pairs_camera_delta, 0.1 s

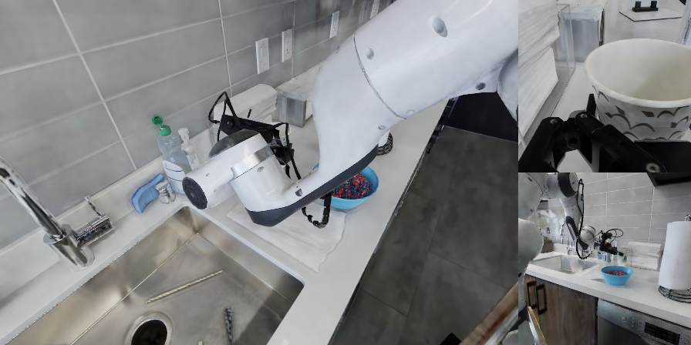R 53 -86 724, 49 -37 79, 87 28 -41, 78. Camera 700, -5 -76 -64

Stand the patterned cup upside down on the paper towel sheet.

position x=-2 y=+0 z=+0 rotation rx=+0.1 ry=+0.6 rz=+0.3 grip=-1
